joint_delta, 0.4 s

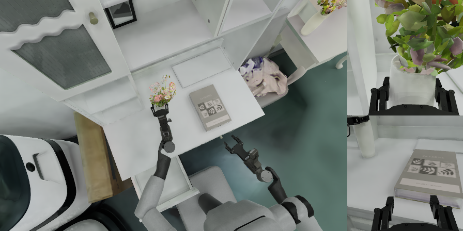R joints -49 22 5 -133 18 -1 3, 357 -218 110, 96 24 -12, 24 -97 0, 55. L joints -58 23 77 -68 -63 -12 34, 712 70 172, 98 -18 0, -18 -98 0, 62. Camera 354 155 1200, 24 -12 -96, -42 -91 1

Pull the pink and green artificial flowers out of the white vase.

R552510481499502527506517 L499500500500498502499459
